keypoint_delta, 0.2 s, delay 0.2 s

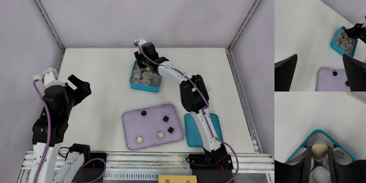R -9 876 715, -41 57 71, 86 0 51, 29. L -265 653 396, -8 37 92, 85 -46 26, 86. Camera 965, -3 86 50, 100 3 0

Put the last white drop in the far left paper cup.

R496522506515492515473493491 L500500500
